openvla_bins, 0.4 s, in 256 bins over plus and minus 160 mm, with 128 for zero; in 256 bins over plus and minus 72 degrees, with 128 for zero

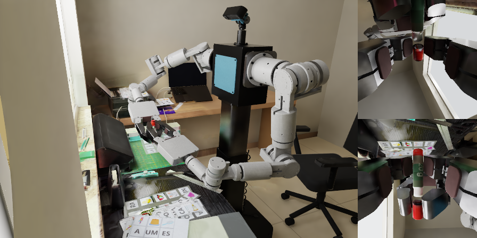R -125 108 1294, 35 69 -64, 93 -15 34, 24. L -139 26 1286, -61 -52 59, -76 18 -63, 24. Camera 711, 0 -94 -34

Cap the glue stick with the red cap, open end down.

128 128 128 128 128 128 60 128 129 129 128 128 128 59
